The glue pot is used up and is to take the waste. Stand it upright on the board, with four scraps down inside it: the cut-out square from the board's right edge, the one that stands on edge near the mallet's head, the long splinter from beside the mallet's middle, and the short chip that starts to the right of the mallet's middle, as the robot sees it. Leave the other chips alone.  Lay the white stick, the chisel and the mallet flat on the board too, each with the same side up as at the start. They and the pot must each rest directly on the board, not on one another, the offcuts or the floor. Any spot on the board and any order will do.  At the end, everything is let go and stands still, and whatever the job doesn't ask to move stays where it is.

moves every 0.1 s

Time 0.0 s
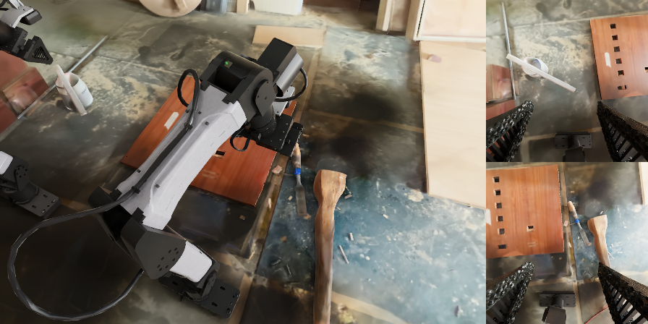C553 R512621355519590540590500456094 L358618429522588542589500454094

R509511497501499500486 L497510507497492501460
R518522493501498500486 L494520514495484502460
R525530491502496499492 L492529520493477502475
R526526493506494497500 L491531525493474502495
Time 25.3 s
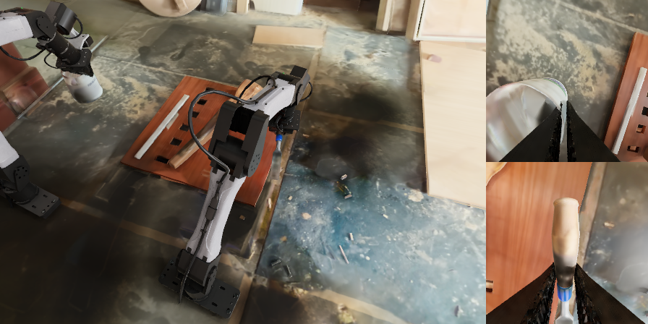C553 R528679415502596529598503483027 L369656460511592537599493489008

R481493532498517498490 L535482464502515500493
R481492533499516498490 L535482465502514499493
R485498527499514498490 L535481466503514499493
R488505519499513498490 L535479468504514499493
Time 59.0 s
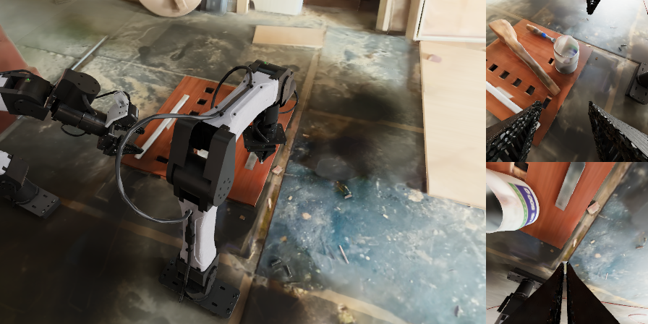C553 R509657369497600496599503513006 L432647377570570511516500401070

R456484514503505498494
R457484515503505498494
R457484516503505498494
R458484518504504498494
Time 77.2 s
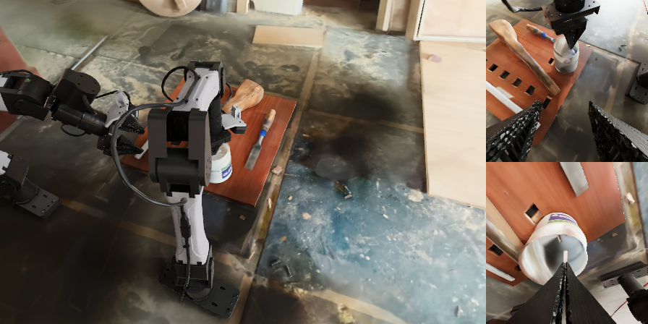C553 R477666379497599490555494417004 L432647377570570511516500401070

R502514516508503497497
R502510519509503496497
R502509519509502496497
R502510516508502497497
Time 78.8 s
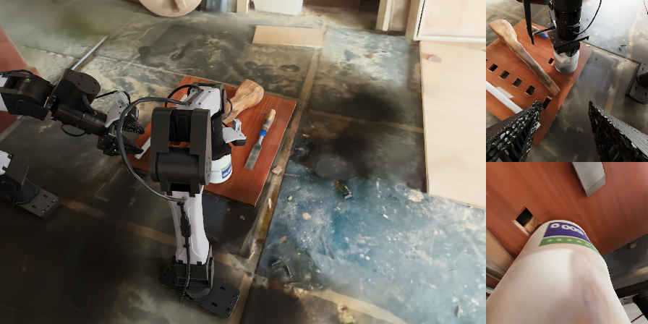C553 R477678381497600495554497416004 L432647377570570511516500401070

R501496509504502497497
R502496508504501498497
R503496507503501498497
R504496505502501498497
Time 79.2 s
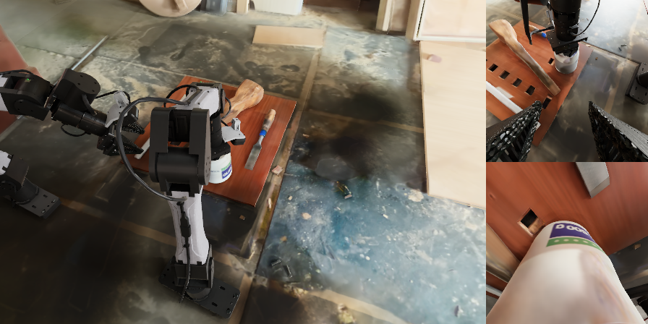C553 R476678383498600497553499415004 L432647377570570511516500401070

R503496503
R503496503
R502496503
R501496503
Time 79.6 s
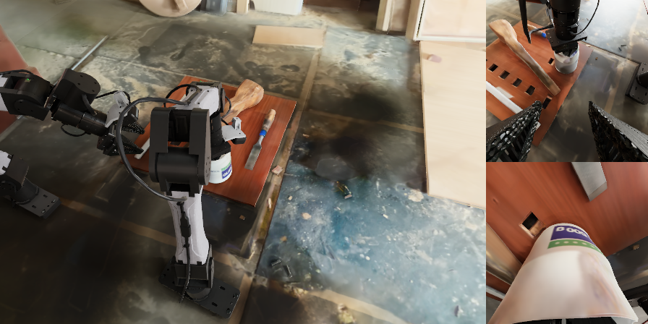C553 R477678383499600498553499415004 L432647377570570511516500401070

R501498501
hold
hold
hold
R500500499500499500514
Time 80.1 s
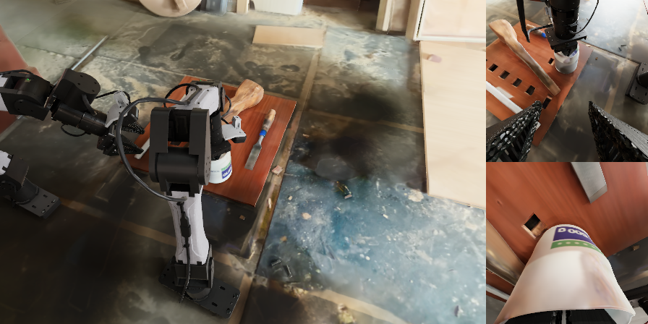C553 R477678384499600498553499415005 L432647377570570511516500401070

R500500499500499500508
R500500499500500500505
hold
R500475499
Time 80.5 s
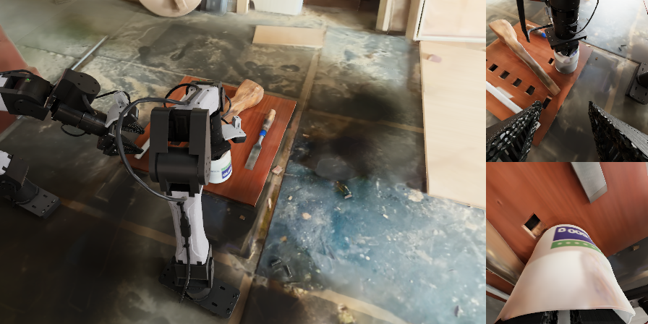C553 R477677384499600498553499415011 L432647377570570511516500401070

R500452499
R505432499500502501500
R509426493498504501500
R521447486495509503500
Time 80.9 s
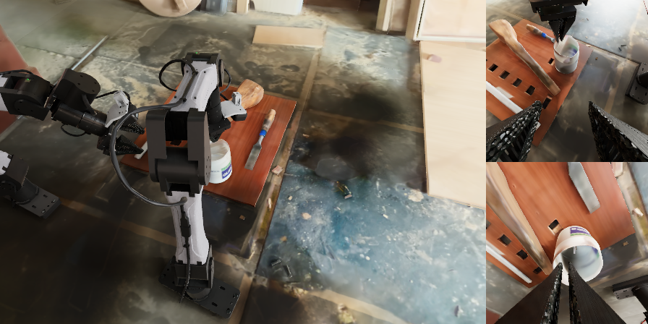C553 R479657390500600507552506415011 L432647377570570511516500401070

R534471481492515505500
R541497481489519507500
R540509487490521509500
R536515493493521510500
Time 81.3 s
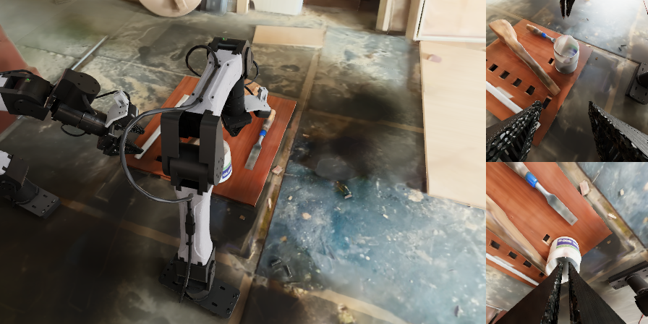C553 R494652387498600502534503406011 L432647377570570511516500401070

R534515497496521511500
R533518499497521511540
R532520501498522510540
R530525501498522510530
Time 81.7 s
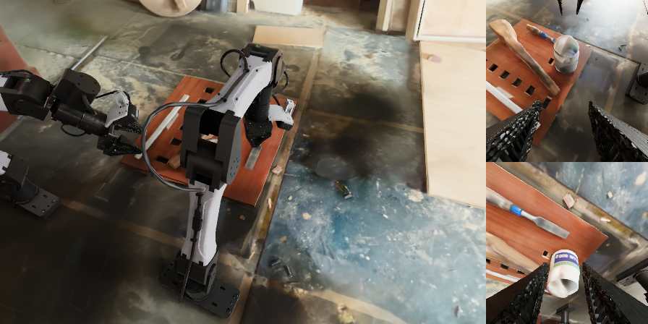C553 R507657386492600500513501401052 L432647377570570511516500401070

R529527503500522510509
R531528506502522509505
R533529508502522509500
R533530509502523509500
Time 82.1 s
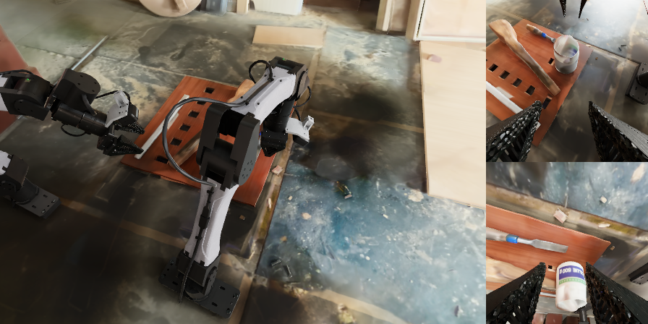C553 R518665385486599501491500400059 L432647377570570511516500401070

R533531510502523509500
R528532510503524508500
R523532511503523508500
R514527510503519507500
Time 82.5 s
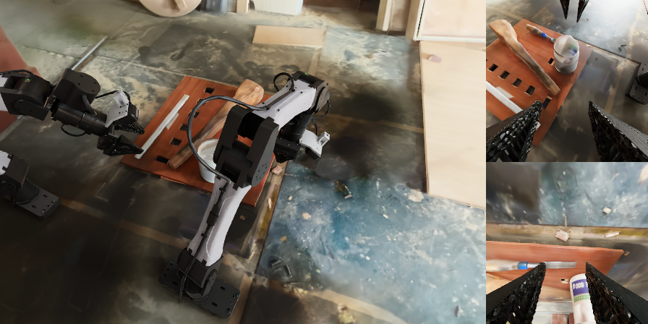C553 R528673386482598506469500405059 L432647377570570511516500401070

R506528509502516507500
R500527508502514507500
R497529505501513507500
R496529503500512507500
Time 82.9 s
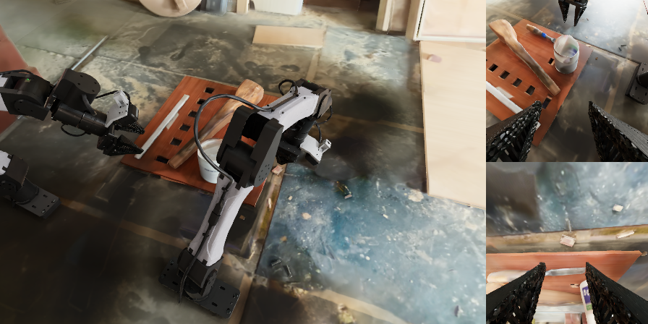C553 R529678388481598510458501409059 L432647377570570511516500401070

R497526502500510507500
R497523502500509507500
R496522501500507506500
R495523500500506506500
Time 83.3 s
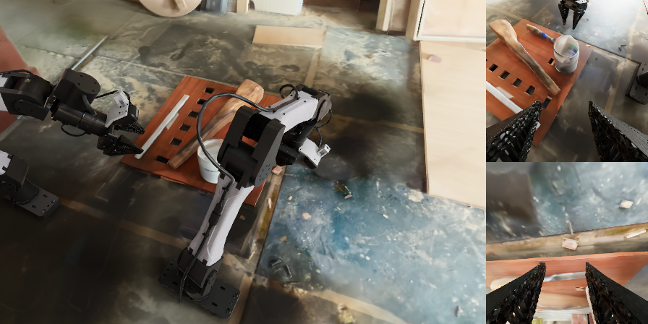C553 R529682389481598511453501412059 L432647377570570511516500401070

R494523499500505506500
R494520500500504506500
R495516500500503505500
R495514500500502505500
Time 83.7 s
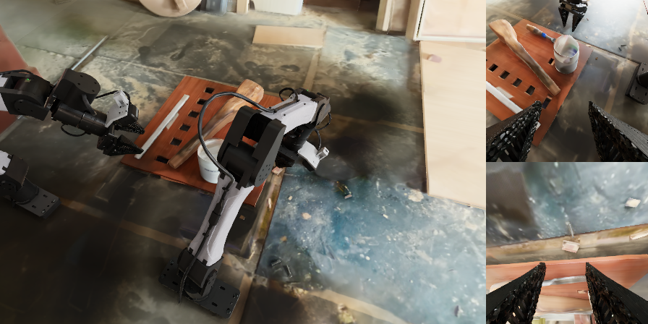C553 R530684390481597513451502413059 L432647377570570511516500401070

R494514498499502506500
R493514497499502506500
R493514497498502506500
R493514497498502506500
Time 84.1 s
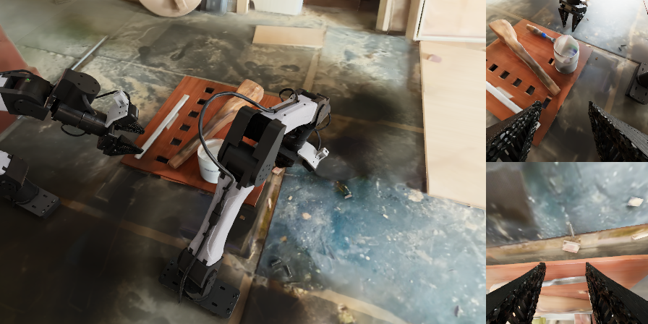C553 R529684390481597513451502413059 L432647377570570511516500401070

R494512497499501505500
R496507498499501504500
R499502499
hold
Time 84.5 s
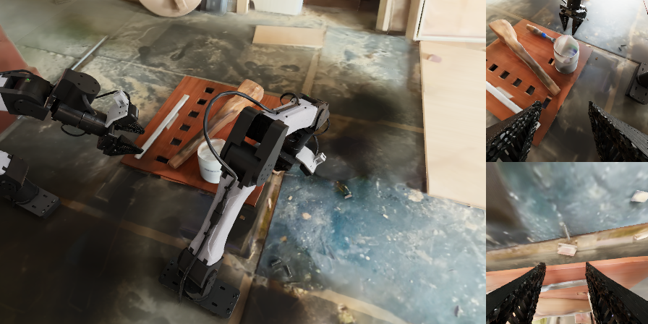C553 R528688389476596511450498414059 L432647377570570511516500401070

R501497500
R501497501
R501497501
R501497501
R501497501
R501497501
R500498500
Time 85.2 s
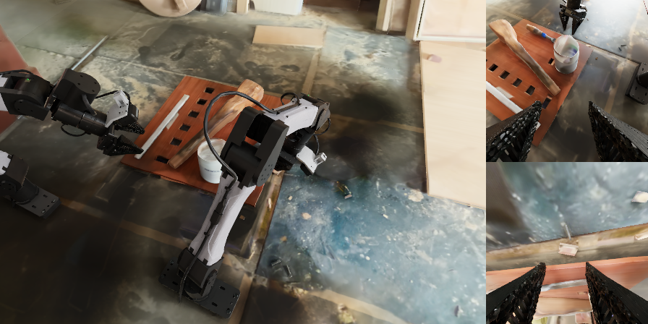C553 R528688389476596512449498414059 L432647377570570511516500401070

R500499499
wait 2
R498508498500503500500
R497514498500505500500
R497519498500507500500
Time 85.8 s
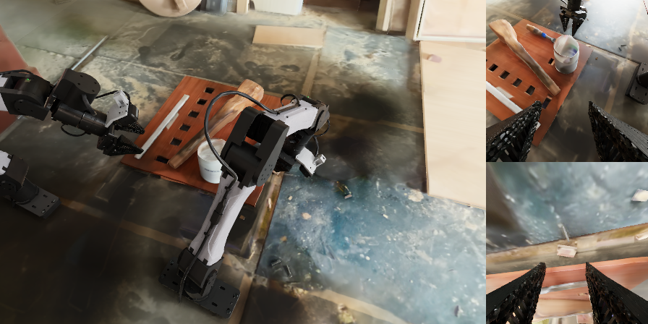C553 R528689389476596511448497415059 L432647377570570511516500401070

R498519500501507499500
R500514503502506498500
R500512505503504497500
R500510505503502497500
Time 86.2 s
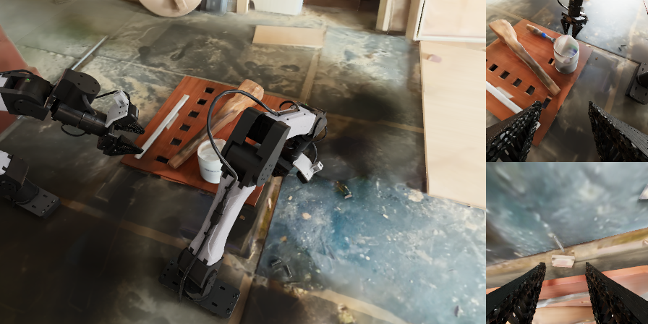C553 R527694388476596511442495418059 L432647377570570511516500401070

R499510505503501498500
R499509505503500498500
R498509504
R497508503
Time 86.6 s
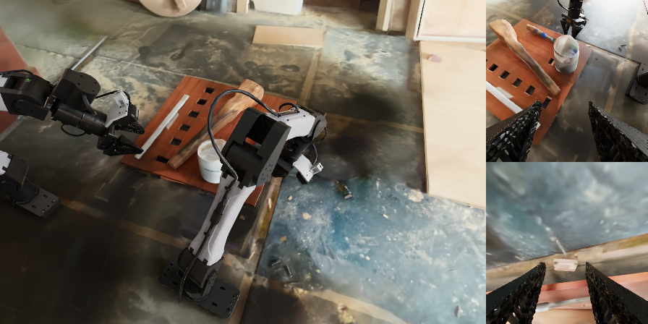C553 R527696388477596513442497419059 L432647377570570511516500401070

R497508502
R497508501
R497508500
R497507500
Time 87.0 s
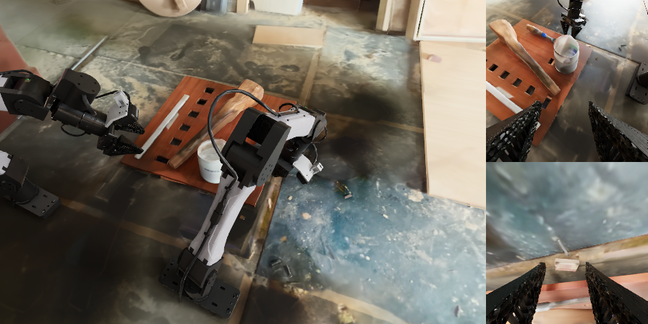C553 R527696389477596514441498419059 L432647377570570511516500401070

R497507500
R497507499
R497507499
R497507499
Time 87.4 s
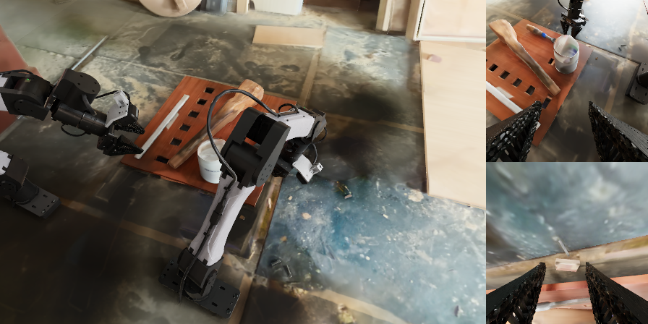C553 R527696389478596515441499419059 L432647377570570511516500401070

R497507499
R497507499
R497507499
R497507498
R498504499499500500495
R499502499499500500495
R499502499498500500494
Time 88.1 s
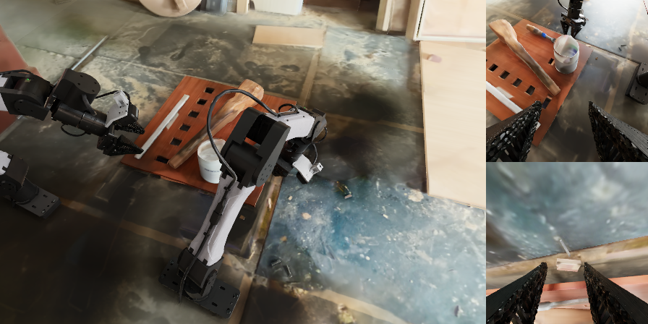C553 R528696389478596516441500419054 L432647377570570511516500401070

R499502499498499500494
R499502499498499500494
R499502499498499500494
R499502499498499500494
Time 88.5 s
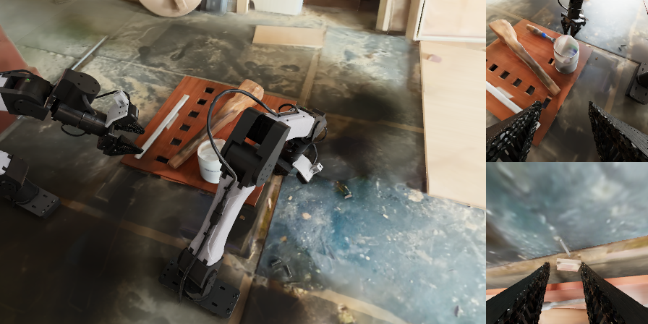C553 R528696389478596516441500419046 L432647377570570511516500401070

R499502498498499500494
R499502498498499500494
R498501499498499500494
R498501499499499500494
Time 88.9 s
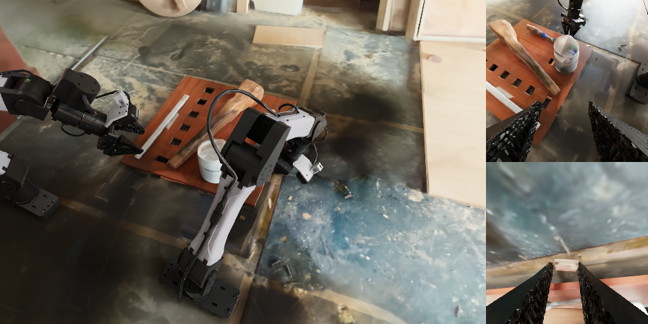C553 R528696389478596516441500419037 L432647377570570511516500401070

R498501498499499500494
R498501498499500500494
R498501498499500500494
R498501498499500500494
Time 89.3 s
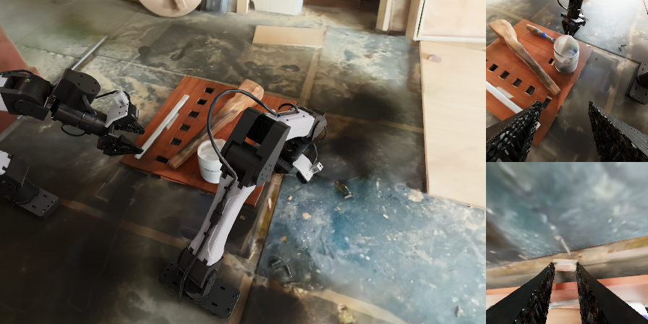C553 R528696390478596515441500419033 L432647377570570511516500401070

R499501498499500500495
R503489496499500500495
R507477495499500500507
R509459494500494500500
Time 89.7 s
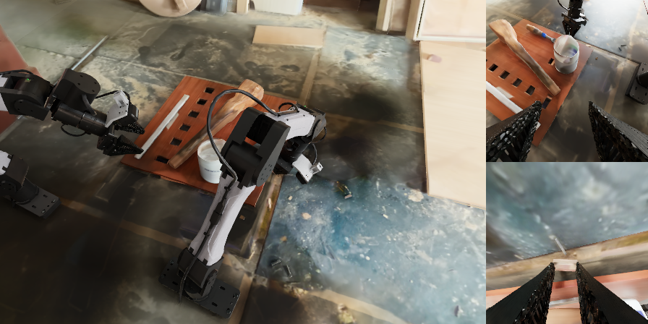C553 R527695388477596513441497419033 L432647377570570511516500401070

R513443498502488498500
R510441499504480497500
R507448495503476497500
R502458490501473498500
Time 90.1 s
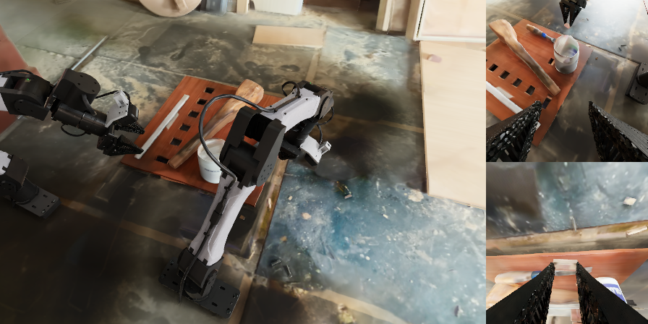C553 R530678391479597512457502410033 L432647377570570511516500401070

R501462490501472498500
R501463491503471497500
R501462493505471495500
R502462494507472493500
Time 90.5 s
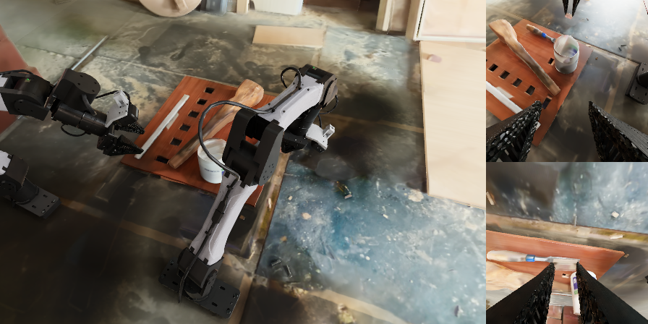C553 R530668389479597508482505402033 L432647377570570511516500401070

R503463495509473491500
R501462497510472490500
R500457499512472489500
R497451501514471487500
